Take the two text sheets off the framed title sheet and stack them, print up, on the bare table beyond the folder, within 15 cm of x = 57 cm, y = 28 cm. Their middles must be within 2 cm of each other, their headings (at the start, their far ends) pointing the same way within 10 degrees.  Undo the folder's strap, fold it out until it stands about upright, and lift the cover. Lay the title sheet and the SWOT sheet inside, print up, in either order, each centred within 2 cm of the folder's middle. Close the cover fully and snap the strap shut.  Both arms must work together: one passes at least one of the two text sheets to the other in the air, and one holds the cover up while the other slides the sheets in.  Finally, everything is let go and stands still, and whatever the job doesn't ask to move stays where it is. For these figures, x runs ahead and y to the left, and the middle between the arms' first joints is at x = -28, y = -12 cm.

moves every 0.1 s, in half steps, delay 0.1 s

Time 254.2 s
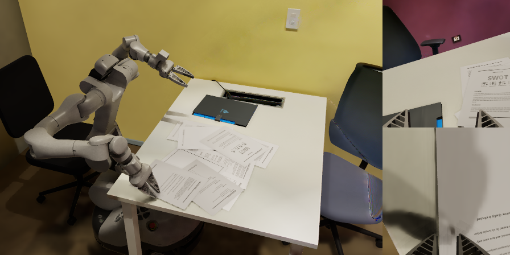C535 R459792543547587512548463580018e348729540 L496733696586537464453527416065e378736778

R502500502
R498502500
R498502498
R498504498500500500495
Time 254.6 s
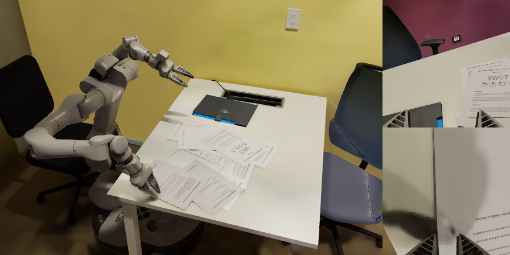C535 R459792543547587512548463580018e348729540 L496733696586537465453527416065e378736778

R497504495500500500495
R496504491498500500494
R496504491
R497504493498500502490
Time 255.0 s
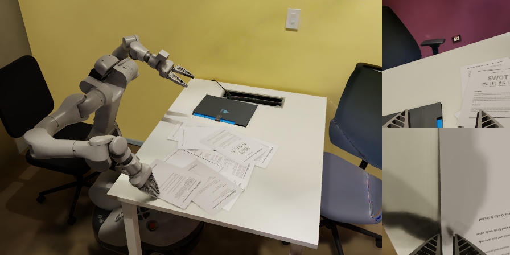C535 R459792543548587512548463580010e348730540 L496733696586537465453527416065e378736778

R499504496498500502491
R498502498500500500494
R498502498500500500494
R499502496500500500494
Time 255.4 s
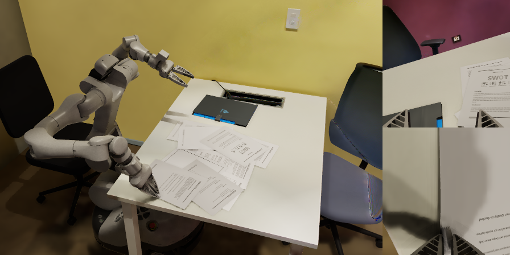C535 R459792543548587512547463580008e348730540 L496733696586537465453527416065e378736778

R499502496
hold
hold
hold
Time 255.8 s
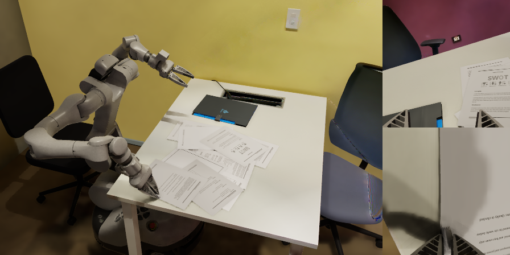C535 R459793542547587512548463580008e348730540 L496733696586537465453527416065e378736778

R500494500509500496494
R500488500518500489494
R499488494526502483494
R499490494531502480494
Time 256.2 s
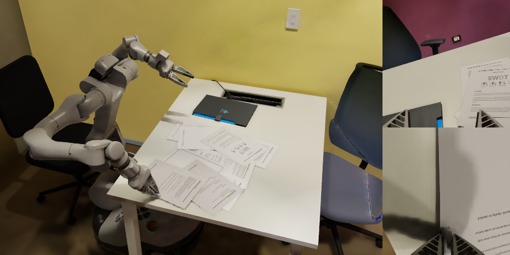C535 R459791543552583521545453576008e346731541 L496733696586537465453527416065e378736778

R500488492532502480494
R502486492532500480494
R502474492517502487494
R505462493503506494494
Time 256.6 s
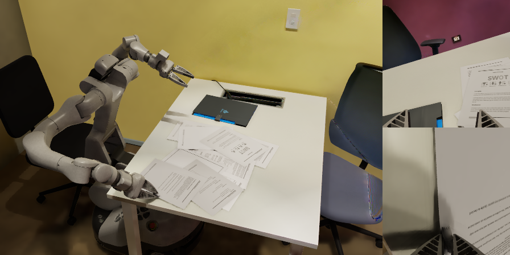C535 R458790542562570537538433563008e345735542 L496733696586537465453527416065e378736778

R504464503
R499474504502504500494
R499472504502506500494e483476503
R500482502e485478503
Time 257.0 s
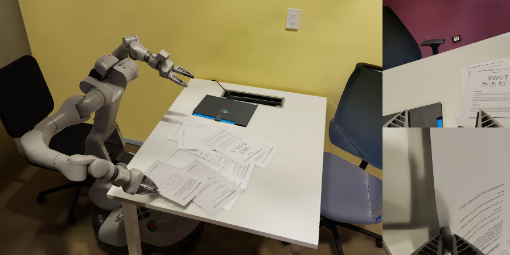C535 R459782542565568535538431562008e343733542 L496733696586537465453527416065e378736778

R493494505
R499478504502504500494
R499472504
R500472502500506500494
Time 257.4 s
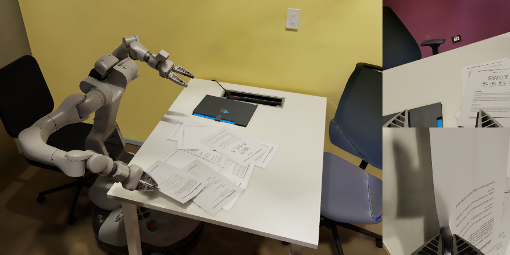C535 R459778542565568534540431560008e342730543 L496733696586537465453527416065e378736778

R500472502
R499482504
R500494502
R502498502
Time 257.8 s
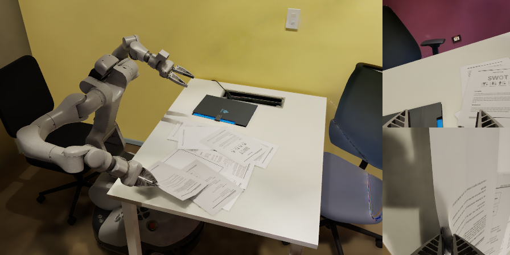C535 R459774542566568532542432560008e340728543 L496733696586537465453527416065e378736778

R502496502
R502496502
R502496502
hold
hold
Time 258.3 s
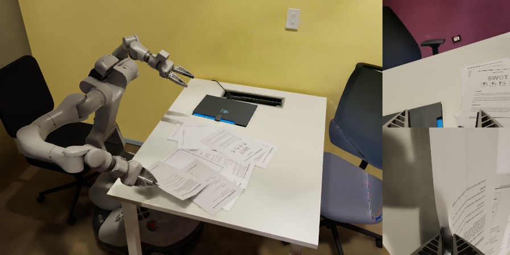C535 R459774542566568532542431560008e340728543 L496733696586537465453527416065e378736777

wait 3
R500512500495500505494
R500526500488498508494
R501530504486496509494
R500530500484496511494
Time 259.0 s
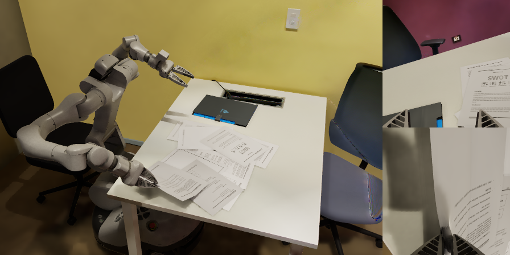C535 R459776542563572529544436563008e341728543 L496733696586537465453527416065e378736777

R500520500491498506494
R500520502493498505494e509512498
R498524498491496506494e511512496
R506510501489496504494
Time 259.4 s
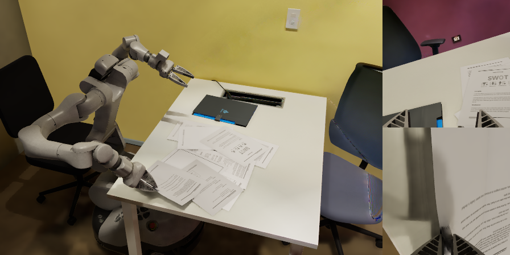C535 R458782542558577525546443568008e342728542 L496733696586537465453527416065e378736777

R502514500489496506494
R500516500491496506494
R500518498491498506494
R500516498493498505494
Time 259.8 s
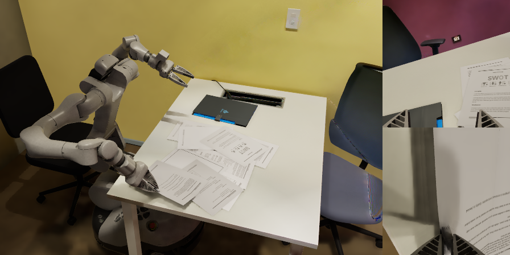C535 R459784543555581521547449573008e344728541 L496733696586537465453527416065e378736777

R500514498493498503494
R498514498493498505494
R498514498493498505494
R500510500495498503494
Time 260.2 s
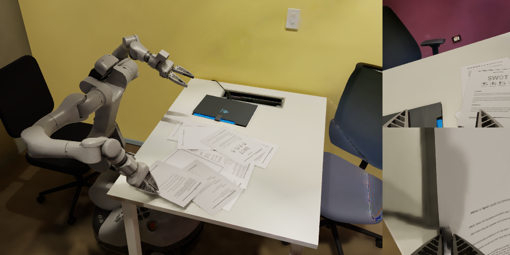C535 R459787542553583518547454575008e345728541 L496733696586537465453527416065e378736777

R498510498495498503494
R499510496495500503494e506510499
R501510496493500503494e506510499
R508498502
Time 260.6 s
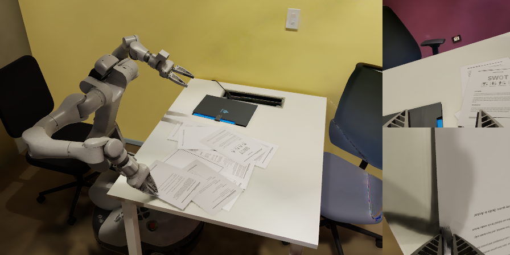C535 R458789542550585516548457577008e346729541 L496733696586537465453527416065e378736778

R504502503498498502494
R500506500
R500506500498498502494
R498508500
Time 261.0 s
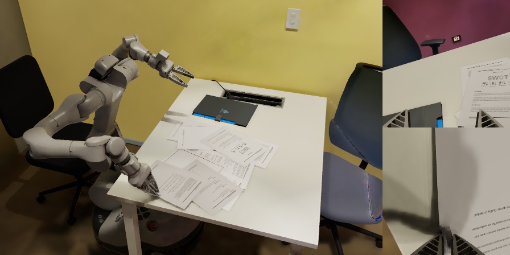C535 R459789542550585515548459578008e347729540 L496733696586537465453527416065e378736778

R498508500495498503494
R498508500
R500508500
R500508498496500501494
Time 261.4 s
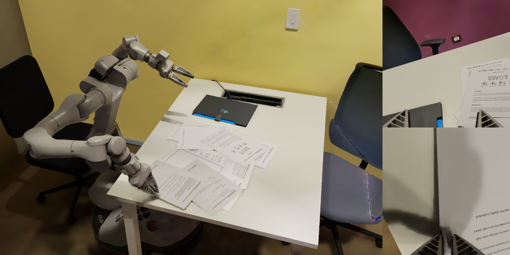C535 R459790542549586514547461579008e347729540 L496733696586537465453527416065e378736778

R498508498
R498508498495498503494
R497508495
R498504498
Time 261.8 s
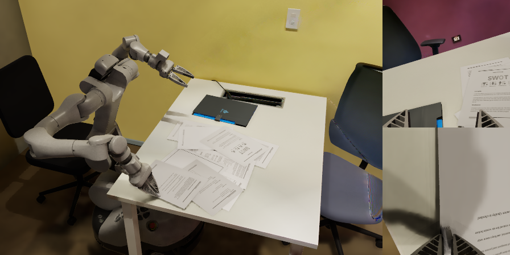C535 R459791543548587512547463580008e348729540 L496733696586537465453527416065e378736778

R499504496
R499502496
R499502496
hold
R498502498500500500514
R500502500500500500512
R500500500500500500509
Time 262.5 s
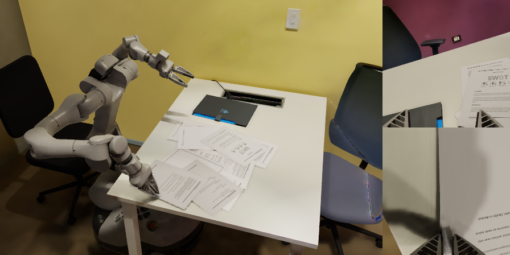C535 R459791542547587512547464580013e348729540 L496733696586537465453527416065e378736778

hold
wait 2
R497490495500502498500
R494480491499502496500
R492472490497502495500
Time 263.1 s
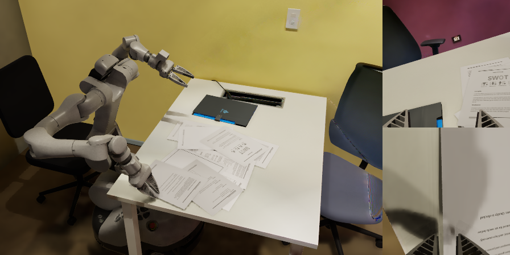C535 R458791541548587511548464580017e347729540 L496733696586537465453527416065e378736778

R493470493497502495500
R493470493499502494500
R496480497
R502490502
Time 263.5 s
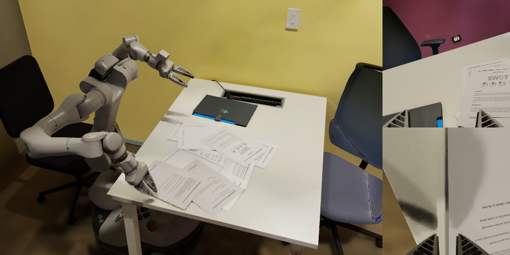C535 R457786539550586508548464580017e344729541 L496733696586537465453527416065e378736778

R503494507
R503494507
R503494505
R503494505
R503496505
R502496502
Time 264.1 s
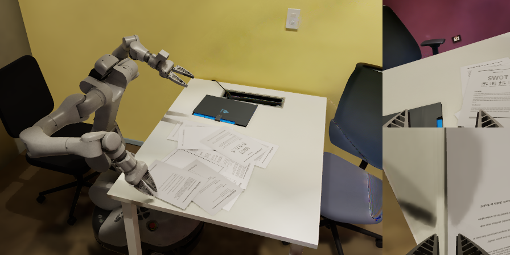C535 R457786539551586509548463580017e344729541 L496733696586537465453527416065e378736778

hold
hold
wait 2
R503508505
R505514507
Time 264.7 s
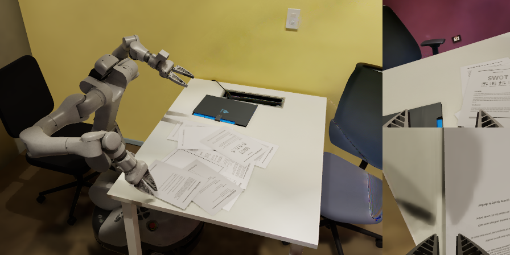C535 R457785540551585509548463580017e344729541 L496733696586537465453527416065e378736778

R505518505
R506516503
R504514501
R504512501
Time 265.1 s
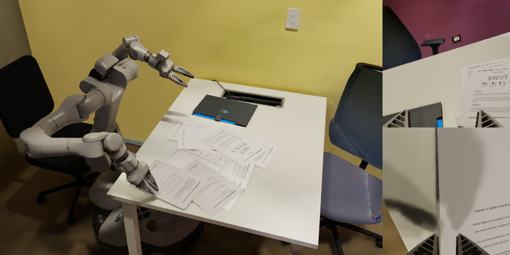C535 R458788542551585510547463580017e344730542 L496733696586537465453527416065e378736778

R502512500
R500514498
R501512496
R501512496
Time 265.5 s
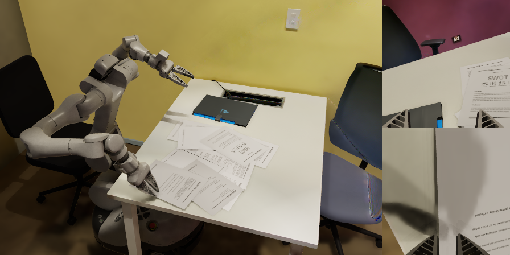C535 R458789542551585510547463580017e344730542 L496733696586537465453527416065e378736777

R501512496
R501510496
R501510496
R500508498
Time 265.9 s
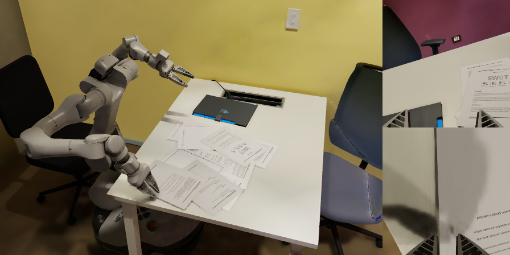C535 R459791543551585510547463580017e344730542 L496733696586537465453527416065e378736777

R500504500
R502504500
R502504498
R502504500
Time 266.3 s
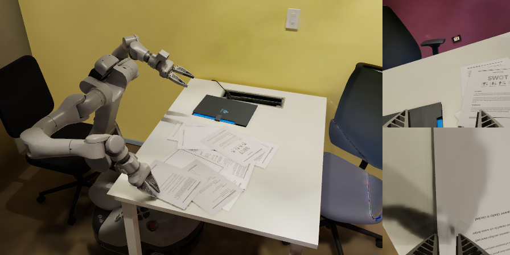C535 R459791543552585509547463580017e344730542 L496733696586537465453527416065e378736777

R500504500
R498506500
R496506497
R497506495500500502496
R497506493498500502496
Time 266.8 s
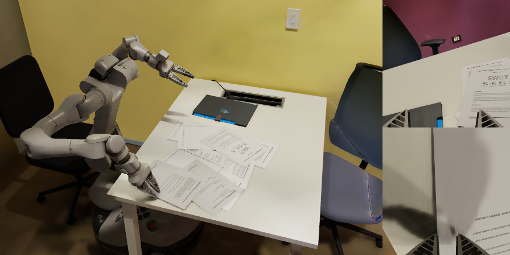C535 R459791543551585509547463580017e344730542 L496733696586537465453527416065e378736777

R497506493498500500494
R495508493
R497504493500500500490
R497502495500500502491
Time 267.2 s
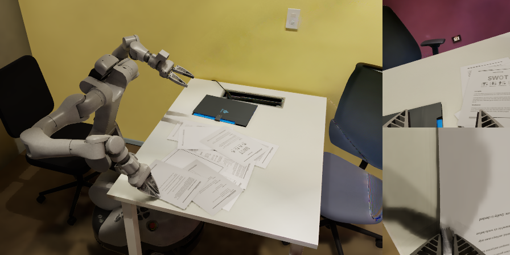C535 R459792543552585509547463580008e343731542 L496733696586537465453527416065e378736777

R499502496500500502493
R500502500500500500493
R498502500500500500493
hold
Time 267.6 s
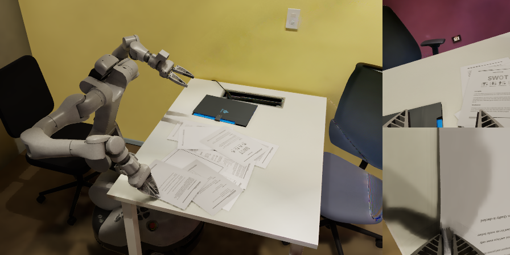C535 R459792542551585509547463580008e344731542 L496733696586537465453527416065e378736777

hold
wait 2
R498496500509500496493
R500490500518500489493
R499488494526502483493
